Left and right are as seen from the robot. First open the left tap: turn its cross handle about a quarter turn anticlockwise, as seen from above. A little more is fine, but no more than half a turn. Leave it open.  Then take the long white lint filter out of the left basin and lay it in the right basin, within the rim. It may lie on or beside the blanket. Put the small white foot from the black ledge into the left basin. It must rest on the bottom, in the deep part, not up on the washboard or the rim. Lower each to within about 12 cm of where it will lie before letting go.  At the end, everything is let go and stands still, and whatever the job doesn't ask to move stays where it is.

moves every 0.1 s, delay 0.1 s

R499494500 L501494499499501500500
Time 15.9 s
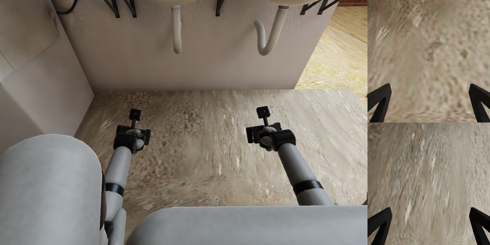C546 R582656387509567574598482505089e575603269 L443657385488567574598521498089e454603268

R499486501 L502489498498503500500
R498471501502500501500 L504475496498506500500
R496460500 L507467493496508500500
R496452500502500501500 L507458492495510500500
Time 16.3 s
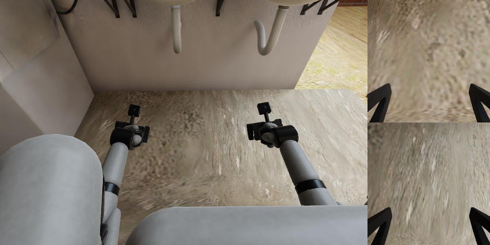C546 R581649387508567574598482506090e576603269 L443649384491568573597522492089e450601267

R498450500502501501500 L507456491494511501500
R497448500502501501500 L505452492495511501500
R496448500502500501500 L506452493495511501500
R497445502503500501500e497498509 L506453492494510501500
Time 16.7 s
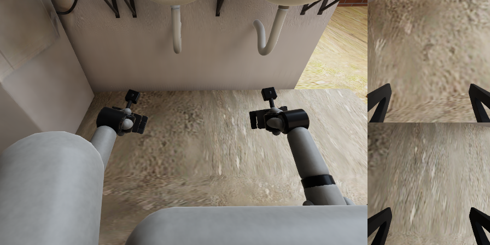C546 R579630386507566575599484505090e577603269 L446631381501574568595521476089e440596267

R497445502503501501500e496497512 L504452492495510501500
R494447501503501502500 L504450493496510501500
R493445501503500502500 L503451493495510502500
R495444502504500502500 L505450493495511501500
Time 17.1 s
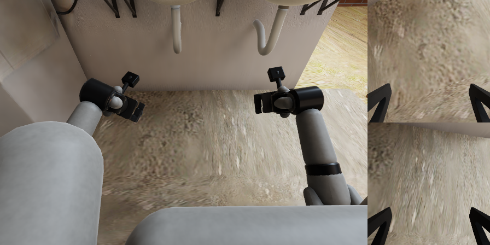C546 R577610386507564576599485504090e577601273 L449612377509579561590520461089e429584270

R495444502504500502500 L504449493495511501500
R494445501503500502500 L504450492495510502500
R493444501503500502500 L504450492495510502500
R493443501503500502500 L506450491495511501500e481440507
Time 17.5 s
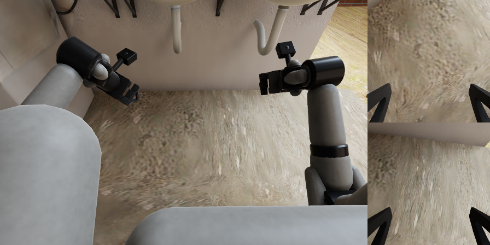C546 R576590386506562578599486503090e578595281 L451592374517583553583518447089e420567275

R494443501503500502500 L505451491494510501500e484432503
R499444501504499500500 L500449494495509502500
R501463499501501500500 L500466496497505501500
R497462498 L501462496498506501500
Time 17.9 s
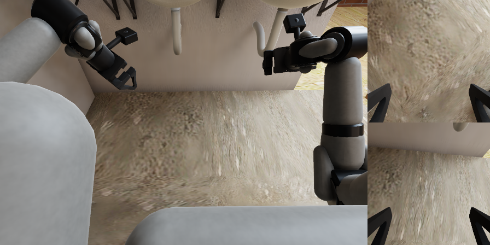C546 R575571386506558581599488501090e579587287 L455576373523587544573514433089e414545279

R496454499503499501500 L505459492495509500500
R496462498500501501500 L501465495497505501500
R496458499503499501500 L498456500499505502500e499443497
R496470498498501501500 L502476497497504500500e499454497
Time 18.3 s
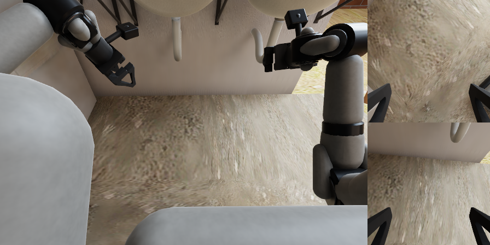C546 R569567387505556583599489502090e574585289 L451572370526589538566512426089e409536277

R496462499502499501500 L501463495497505500500
R497471498498501501500 L500470498499504500500
R496463499502500501500 L501462497498506501500
R497471498499502501500 L501475497497504501500
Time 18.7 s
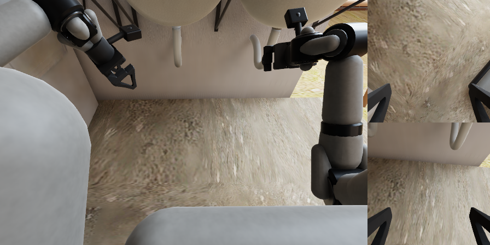C546 R573568385503555583599490503090e579587287 L458574366528591532561509421089e415532273

R497462499502500501500 L502464496497506501500
R496473498498501501500 L500473498498504500500
R496463499502500501500 L502463496497505500500
R496471498499501501500 L501474497498504500500
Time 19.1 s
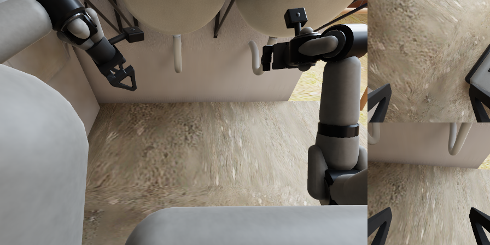C547 R572573381503554584600491502090e577593283 L459579360529592526555506417089e415534269

R496462499502500501500 L502464496498506501500
R496472498499501501500 L501475497498504501500
R496462499502500501500 L502465496497506500500
R497471498499500501500 L501474497497504500500
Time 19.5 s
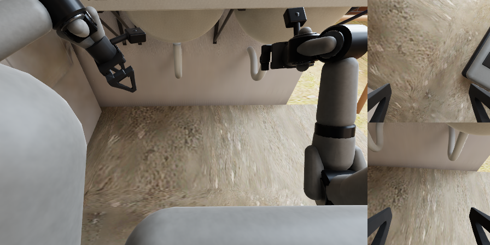C546 R572567387502554584600492502090e578588289 L461573363530593521549504413089e418527274

R496462498500500501500 L498465494498503500500
R495452499504499501500 L496456491497505501500
R496462498500501501500 L496468493498503501500
R496459499502500501500 L493464493
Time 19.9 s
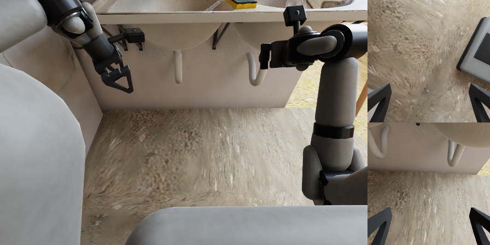C547 R567567384502552585600493502090e572590287 L456573359530594516544501410089e412526271

R497469498499501501500 L494479492
R497462499502500500500 L491469490499501500500
R497470498499501500500 L495477493
R496463499502500501500 L491469490
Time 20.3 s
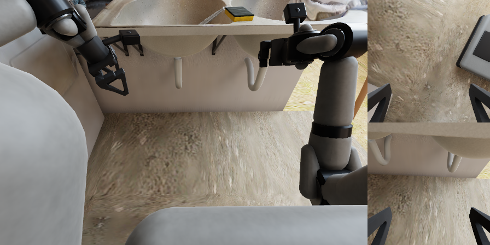C546 R571564385502551586600494501090e575589288 L458572358530594515542501409089e415522269

R496470498499501501500 L495478492
R497462498501500501500 L490468490
R497471497499501501500 L494477492
R496462498501500501500 L489468490
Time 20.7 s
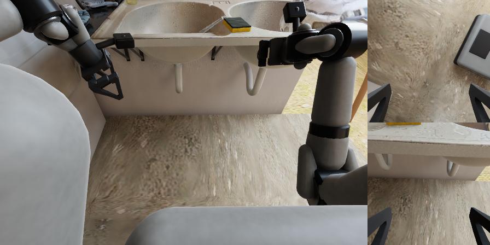C545 R567557386502550587600495501090e571583289 L451567356530594515542501409089e411513267

R497471498499501501500 L495477493
R497462498 L490468490
R495451499504499501500 L488459486
R496461497500501501500 L489469490
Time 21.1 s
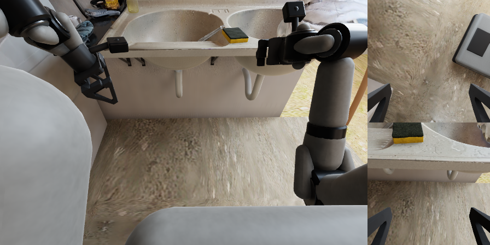C547 R570565384500549587600496502090e575591287 L453576348531594514543500410089e416518258

R495458499502500501500 L488464492
R497470498498501500500 L497476492
R497462498501500500500 L489470489
R497469497498501501500 L495479492
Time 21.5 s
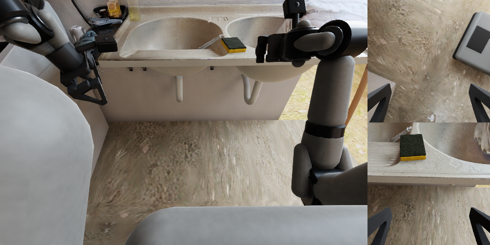C546 R561562387500547588600497502090e566590291 L441573349530594516543502410089e409512256

R497461498501500501500 L490470489
R498471498498501501500 L496478491
R496462498501500501500 L490469488
R497471498499501501500 L495477492
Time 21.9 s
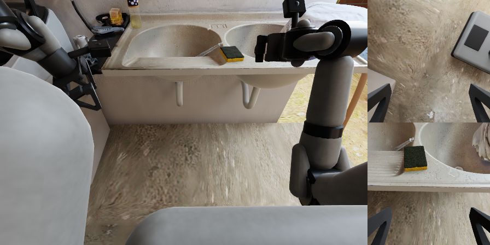C546 R564560384500546589600498502090e568589289 L441573343530594516543501410089e413507250

R496461497 L489469489
R496455499503500501500 L489462487
R497465498499501501500 L490472490
R497463498501500501500 L492470491
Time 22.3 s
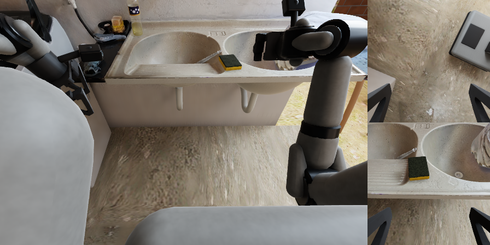C546 R561556385500545589600499501090e564588290 L435571342530594515542502409089e412501249

R498473497499501500500 L497481493
R498477497 L495483494
R498481498 L497485495
R500485499 L498490496
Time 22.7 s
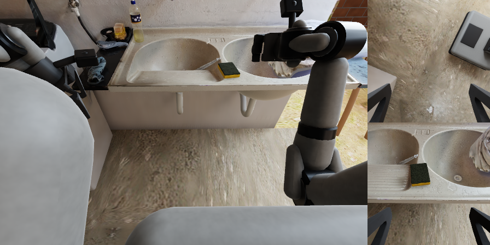C547 R564560382501545589600499499089e567591286 L438576337530594515541501409089e416502245

R500491499 L498495499
R500496499
R500498499
R500498499
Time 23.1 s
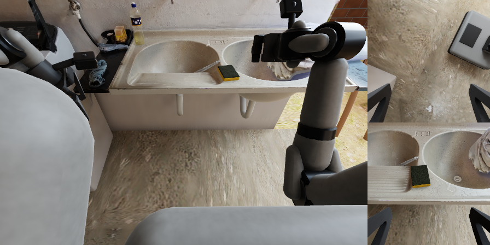C546 R561562385499545589600499501089e564593289 L434579337530594515543501410089e415503245

R500498499
R500498499
R500498499
R500498499
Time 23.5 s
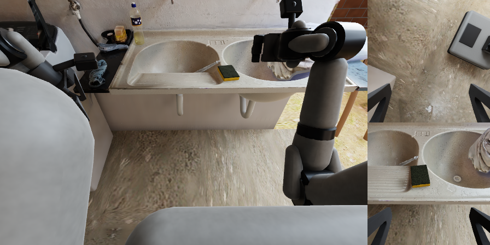C546 R561562384500545589600499501089e564593289 L434579337530594515543501410089e415504245

hold
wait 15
R497496500501498501500 L498498499
R494494500502496501500 L497498498
R486487500504491502500 L492498496500501500500
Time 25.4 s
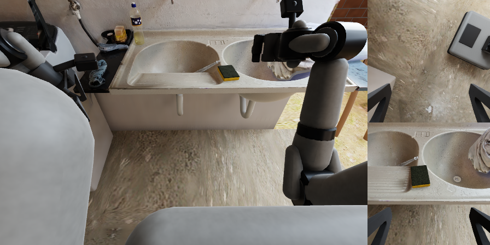C546 R560561384499545589600499501089e564593289 L434580337531594515542501409089e415503245

R479482500507487502500 L488498495
R474477500509485502500 L481498493499501500500
R472475499509483502500e513496499 L479498490499502500500
R470473497510482502500e513494500 L474498488499502501500
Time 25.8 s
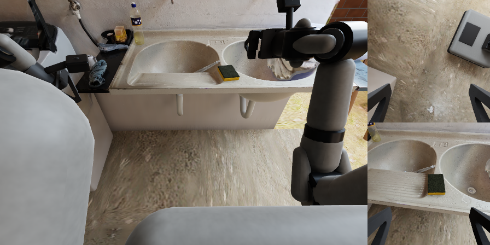C546 R551556384481537591598502519089e569592288 L430579335532594515540501408089e416502243

R471471496510483502500 L472497487499503501500
R482483497506490501500 L480497492
R482482495505490501500 L482498492500501500500
R474478491506485502500 L480498490500503500500
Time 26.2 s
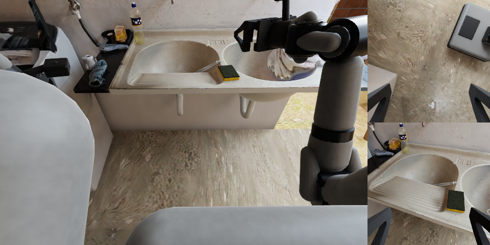C546 R542548382464527589593502537089e573591288 L422579331532594513536501407089e417499241

R478479491506487502500e517490501 L480499490
R480479490505489502500e517490501 L483497493
R482481490504489502500 L487498493499502500500
R482480491505489502500 L484498493
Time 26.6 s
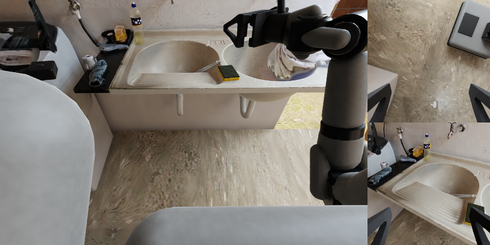C546 R532541378447520582584502554089e577589288 L416579328533594513534501406089e418498240

R490487495503494502500 L490498495
R491489495502495502500 L494498496
R488488493502493502500e515490500 L494498496500501500500
R487486493503493502500e518488500 L493498496
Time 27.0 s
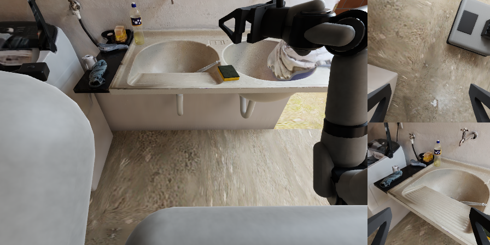C546 R527537375439516577579502562089e579587289 L413579327533594512533501405089e418498239

R494490498502496500500 L493499496
R495495499501496500500 L495499497
R494495498501496501500 L495499497
R493494497501496501500 L495498497
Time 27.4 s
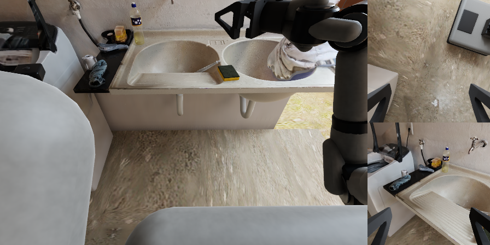C546 R525534374434513574575501566089e583585289 L411579326533594512532501405089e418498239

R493493497501496501500e509492500 L495498497499501500500
R493492497501496501500e511491500 L494498497
R497495500 L496498498
R499497501 L498499499
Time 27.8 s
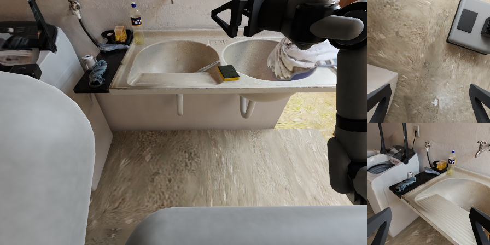C546 R522532372431511571572500569089e585583289 L409579326533594512531501405089e418498239

R500498501 L499499499
R500498501 L499498499
R500498501 L498498499
R500498501 L499498499
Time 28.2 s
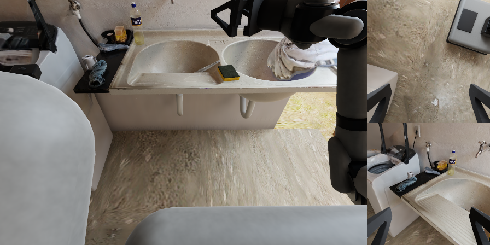C546 R522532372431511571572501570089e585583289 L409579325533594512531501405089e418498239

R500498500 L499498500
hold
L499498500
L499498500
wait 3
B505501500
B510502500
B514502500
B518503500
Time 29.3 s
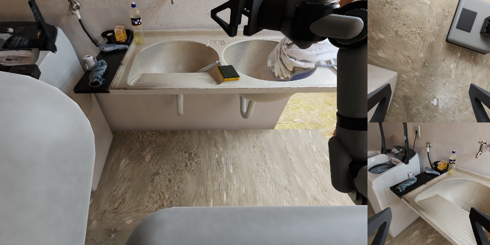C546 R522532373430511571572501570089e585583290 L409579326533594511531500405089e418498240

B519504500
B519505500
B519505500
B519505500
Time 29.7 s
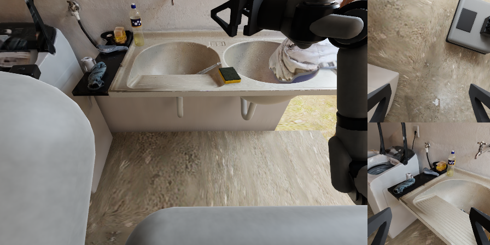C546 R524529374429511569570501571089e590580293 L413576325533594512534500406089e424495239

B519504500
B519504500
B519504500
B519505500
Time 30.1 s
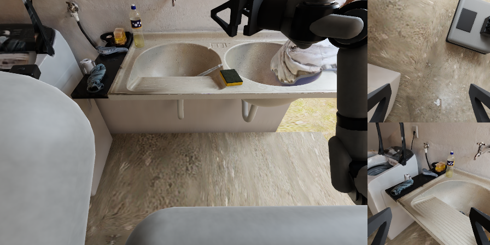C546 R525530379430511571571501570089e589581296 L413577332533594511532500405089e422496246

B519505500
B519505500
B519505500
B519504500
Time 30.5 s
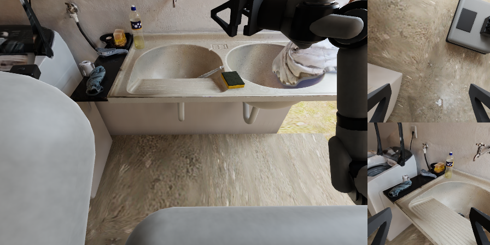C546 R523529369431511571572501570089e587580286 L410576323533594511531500405089e420495237

B519504500
B519504500
B519505500
B520505500
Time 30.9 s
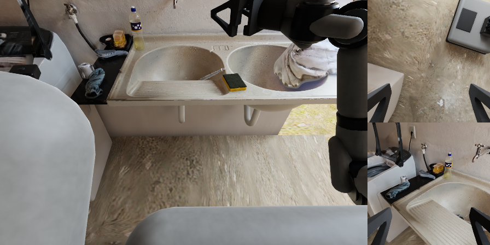C546 R523531374431511571572501569089e586581291 L410578328533594511531500405089e419497242

B520505500
B520505500
B519504500
B519504500
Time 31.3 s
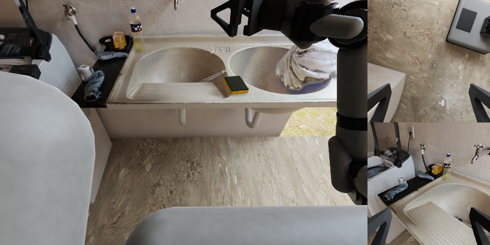C546 R524529372431511572572501569089e587579289 L411576326533594511531500405089e420495240

B519504500
B519505500
B519505500
B519505500
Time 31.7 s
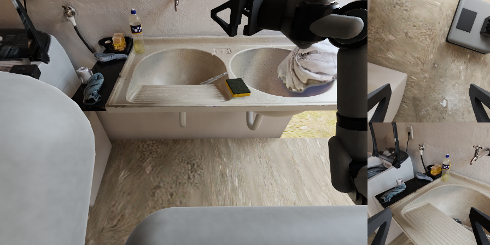C546 R520533374431511572572501569089e583584291 L407581328533594511531500405089e416499242

B519505500
B519504500
B519504500
B519504500
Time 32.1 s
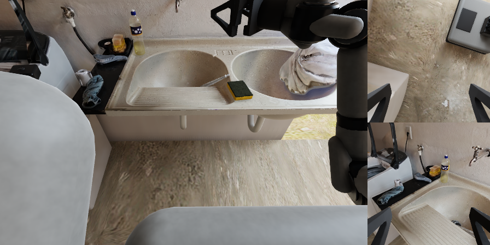C546 R524533372431511572572501569089e587584289 L411580326533594511531500405089e420499240

B519505500
B519505500
B519505500
B519505500
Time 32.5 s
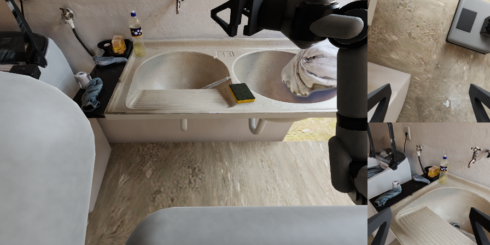C546 R523530372430511570571501571089e588581290 L411578324533594512533500406089e422496238

B519504500
B519504500
B520504501
B520505500
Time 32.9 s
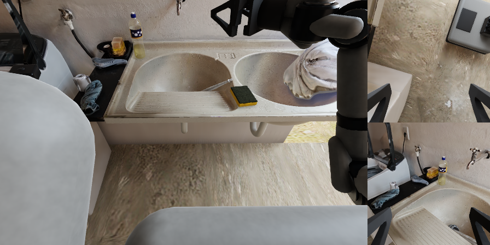C547 R524532374431511571572501569089e587583291 L411579328533594511531500405089e420498242

B520505500
B519505500
B519505500
B519504500
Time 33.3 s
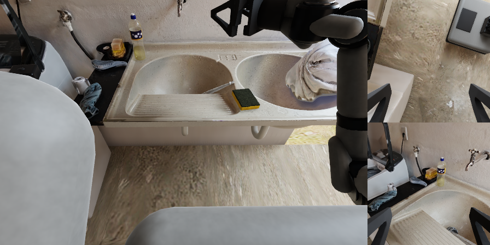C546 R523531373431511571572501570089e586582290 L410578327533594511531500405089e419497241

B519504500
B519504500
B519505500
B519505500
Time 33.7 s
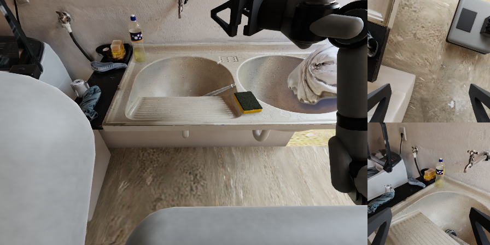C547 R523531371430511571571501570089e587582288 L410578323533594511532500405089e420497237

B519505500
B519505500
B519504500
B519504500
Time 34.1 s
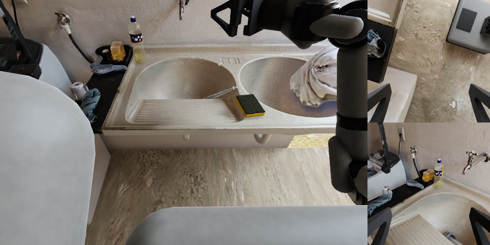C546 R523531372431511571572501570089e587582290 L411578326533594511531500405089e420497240

B519504500
B519505500
B519505500
B519505500
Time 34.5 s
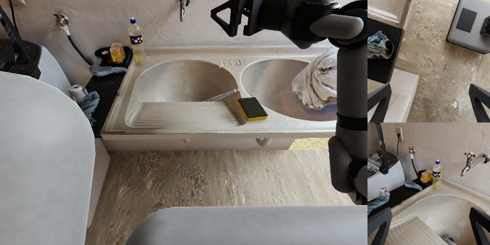C546 R520534376430511571571501570089e584585293 L408581329533594511532500405089e418500243

B520504500
B520504500
B520504500
B519505500
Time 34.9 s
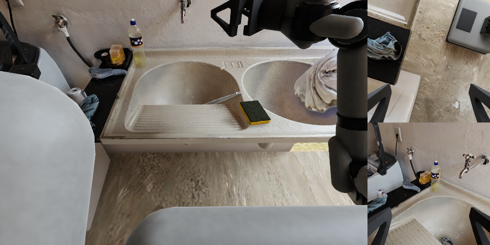C545 R521529374431511571572501570089e585580291 L409576328533594511531500405089e418495242

B519505500
B519505500
B519505501
B519504500
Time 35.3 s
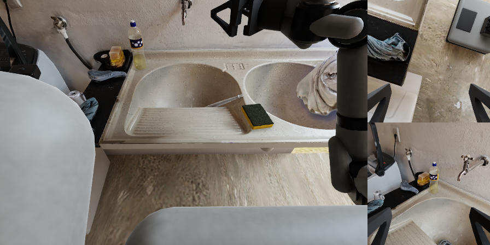C545 R522529373431511571572501570089e586580290 L410576326533594511531500405089e419495240

B519504500
B519504500
B519505500
B519505500
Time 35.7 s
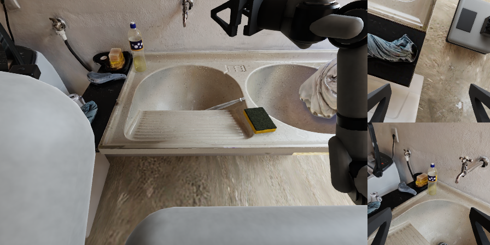C546 R522531373431511571572501570089e585582290 L409579326533594511531500405089e419498240

B519505501
B519505500
B519504500
B519504500
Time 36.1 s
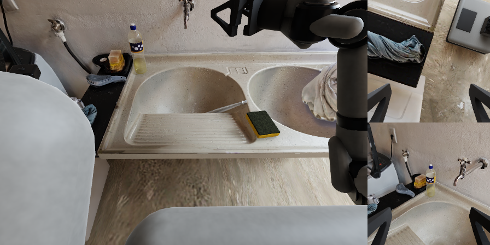C547 R521531373431511571572501569089e584582290 L408578327533594511531500405089e417497241

B519504500
B519505500
B520505500
B520505500
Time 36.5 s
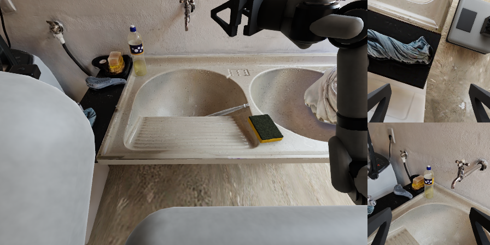C546 R520531373431511572572501569089e584581290 L408578327533594511531500405089e416497241

B520505500
B519504500
B519504501
B519504501
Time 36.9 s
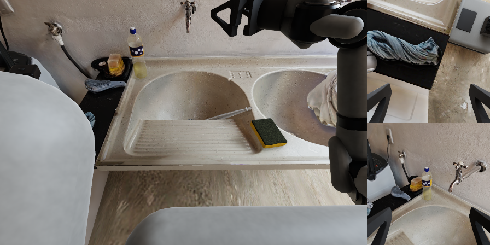C546 R523532373431511571572501570089e586582290 L410579327533594511531500405089e419498241

B519505500
B519505500
B519505500
B519505500
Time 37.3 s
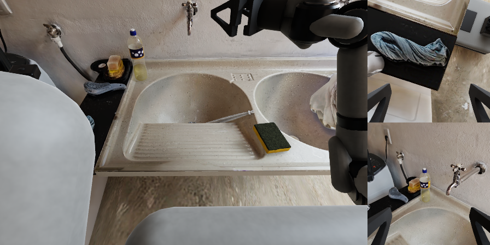C546 R524532373431511571572501570089e588582290 L411579326533594511531500405089e421498240

B519504500
B519504500
B519504500
B519505500
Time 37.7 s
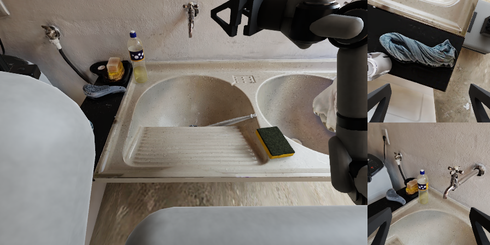C546 R523531372431511571572501570089e587582289 L411578326533594511531500405089e420497240

B519505500
B519505500
B519505500
B519504500
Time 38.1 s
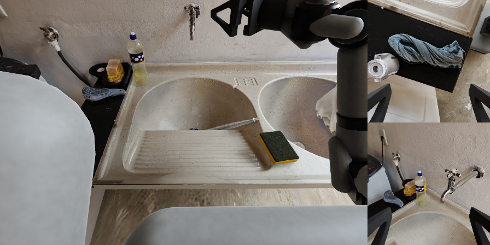C546 R522532373431511572572501569089e585583289 L409579326533594511531500405089e418498240

B519504500
B520504500
B520505501
B520505500
